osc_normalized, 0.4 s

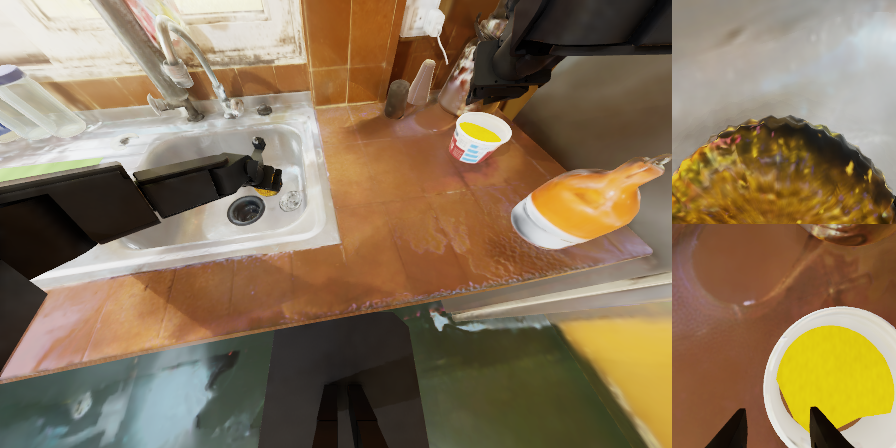R 618 -257 131, 53 -17 -83, -15 -98 10, 29. L 651 249 -142, 49 -8 -87, -17 -98 0, 83. Base. Camera 218 25 328, 50 0 -87, 0 -100 0

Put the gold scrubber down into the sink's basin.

[0.005, -0.003, -0.008, -0.006, -0.007, 0.003, 0.39, -0.003, 0.000, -0.004, 0.002, -0.002, 0.004, -1.00, 0.000, 0.000, 0.000]
